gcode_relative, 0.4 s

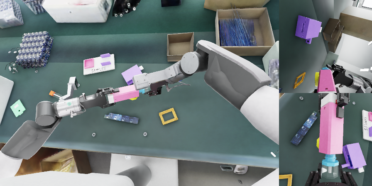R 393 -101 120, 0 66 -75, 93 28 24, 35. L 350 13 152, 36 -88 -31, 43 -14 89, 40. Camera 152 -204 737, 33 19 -92, 6 -98 -18

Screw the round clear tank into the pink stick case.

T1 G91 G1 X-2.5 Y5.5 Z1.6 A0.0 B0.0 C0.0 S21.7
T2 G91 G1 X0.0 Y0.0 Z0.0 A0.0 B0.0 C0.0 S27.9
